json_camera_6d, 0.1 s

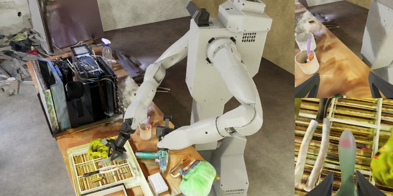R -209 340 1765, -51 83 22, -49 -49 72, 31. L 114 170 1725, 15 -24 96, 99 9 -13, 68. Camera 1340, 0 -83 -56
{"right": {"position": [-0.209, 0.340, 1.765], "rotation": [-0.704, -0.258, -0.661, -0.493, -0.493, 0.717], "gripper": 0.031}, "left": {"position": [0.114, 0.170, 1.725], "rotation": [0.050, -0.966, -0.253, 0.987, 0.086, -0.133], "gripper": 0.068}}

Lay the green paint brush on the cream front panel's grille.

{"right": {"position": [-0.195, 0.295, 1.753], "rotation": [-0.677, -0.243, -0.695, -0.539, -0.480, 0.692], "gripper": 0.047}, "left": {"position": [0.114, 0.170, 1.725], "rotation": [0.050, -0.966, -0.252, 0.988, 0.085, -0.132], "gripper": 0.069}}
